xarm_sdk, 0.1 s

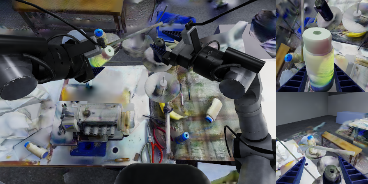R 549 -42 421, 60 79 -11, 79 -61 -2, 70. L 457 151 432, 49 -48 -72, -87 -35 -36, 49. Camera 150 -1 938, 36 5 -93, 2 -100 -4
right.set_servo_cartesian([548.8, -41.7, 420.9, -167.5, -83.8, 40.2])
right.set_gripper_position(572)
left.set_servo_cartesian([456.9, 151.0, 432.2, -153.6, -36.1, -84.5])
left.set_gripper_position(406)

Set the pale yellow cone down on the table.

right.set_servo_cartesian([511.5, -9.4, 446.0, -127.2, -84.8, 8.1])
left.set_servo_cartesian([456.8, 150.9, 432.5, -153.5, -36.1, -84.5])
left.set_gripper_position(64)
